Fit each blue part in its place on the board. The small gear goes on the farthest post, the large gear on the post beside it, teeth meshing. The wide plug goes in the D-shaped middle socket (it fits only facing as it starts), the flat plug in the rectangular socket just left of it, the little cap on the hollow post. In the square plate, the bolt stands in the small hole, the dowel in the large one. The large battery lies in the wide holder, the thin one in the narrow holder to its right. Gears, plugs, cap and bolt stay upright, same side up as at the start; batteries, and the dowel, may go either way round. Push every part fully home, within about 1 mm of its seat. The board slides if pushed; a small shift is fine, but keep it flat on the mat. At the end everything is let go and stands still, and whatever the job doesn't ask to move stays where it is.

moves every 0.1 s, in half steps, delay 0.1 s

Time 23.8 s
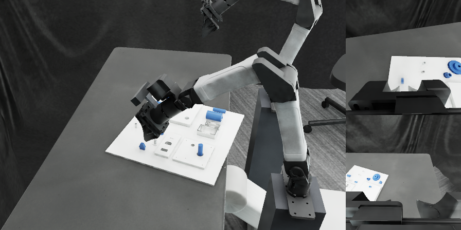C537 R530654581425566504509505599074 L483695470437572530536494593025

L484526499
L486520497
L488514497
L490508496
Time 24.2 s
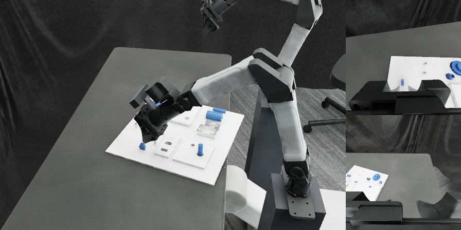C537 R530654581425566504509505599074 L482697470437572530536494593025

L490508496
L492508496
L494508496
L498510496
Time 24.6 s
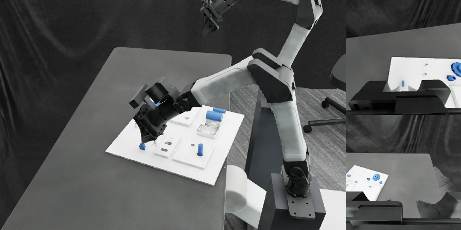C537 R530654581425566504509505599074 L481697470435571529535494593025

L500508496
L504506498
L504506498
L504506498
